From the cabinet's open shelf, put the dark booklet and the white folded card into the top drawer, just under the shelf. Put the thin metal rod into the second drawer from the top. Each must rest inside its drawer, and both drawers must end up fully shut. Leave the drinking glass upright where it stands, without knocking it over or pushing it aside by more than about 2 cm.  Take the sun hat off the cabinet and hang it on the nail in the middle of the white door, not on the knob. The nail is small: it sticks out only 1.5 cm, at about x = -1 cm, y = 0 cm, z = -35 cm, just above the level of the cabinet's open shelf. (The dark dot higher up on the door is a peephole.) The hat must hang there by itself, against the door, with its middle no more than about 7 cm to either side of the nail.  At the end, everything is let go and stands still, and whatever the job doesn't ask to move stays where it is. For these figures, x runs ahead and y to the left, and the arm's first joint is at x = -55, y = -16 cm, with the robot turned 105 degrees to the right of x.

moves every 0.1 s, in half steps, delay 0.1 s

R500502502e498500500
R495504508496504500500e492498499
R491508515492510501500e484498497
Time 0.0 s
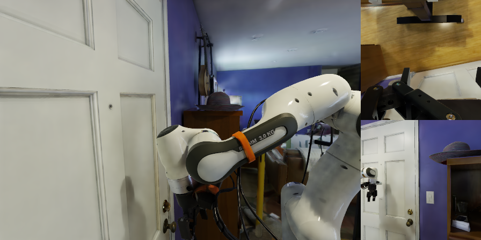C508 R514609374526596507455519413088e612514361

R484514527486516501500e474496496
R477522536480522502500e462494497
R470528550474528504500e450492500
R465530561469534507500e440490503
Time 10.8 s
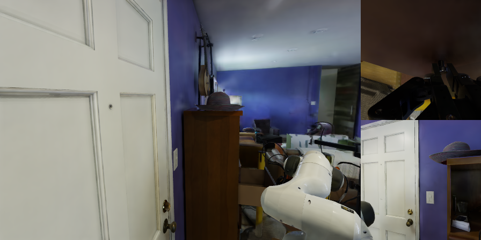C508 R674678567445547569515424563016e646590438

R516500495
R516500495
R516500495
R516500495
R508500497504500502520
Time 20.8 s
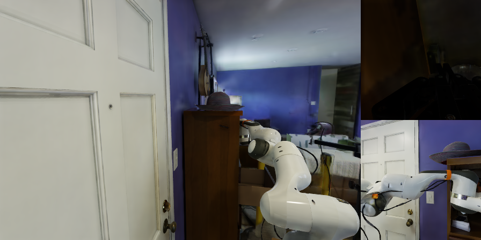C508 R546585572401513499502516599006e609571452

R684440506504524498495
R691452500504524496495
R691460492507526493495
R690472486507526487495
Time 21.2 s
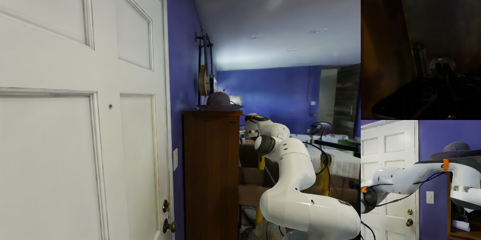C508 R568580576403519513515513598006e616565448

R686480480505526484495
R683492473502528478495
R681502467498528476495
R676518463492528473495
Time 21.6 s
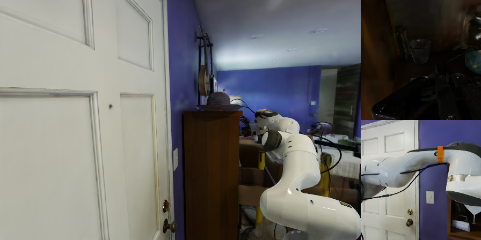C508 R592581577410533527531508595006e622558443

R668530458488528471495
R652552459484530473495
R638570458480532474495
R618592458476532478495
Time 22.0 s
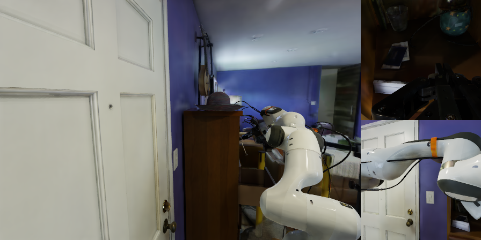C508 R612589576423552537546504589006e624551439

R604608459472532480495
R588622461471532482495
R575630464469532483495
R569634466469532485495
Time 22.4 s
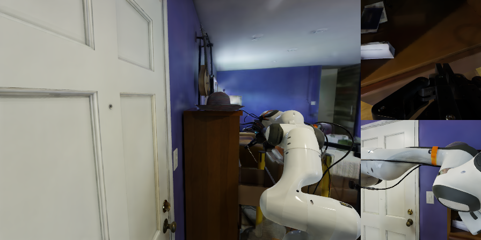C508 R624608576439568540559505581006e622548438

R567634464469534485495
R565624465473532490495
R563616469475530492495
R557592471480526498495
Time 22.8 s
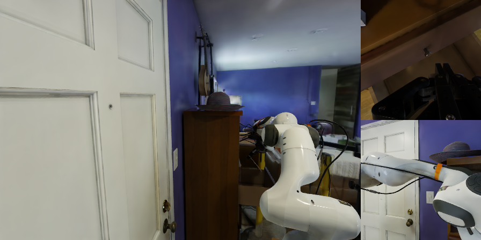C508 R629627575455580538569505572006e619549440

R553570472482522500495
R545542472487516507495
R541522471491514509495
R536510473493512513495
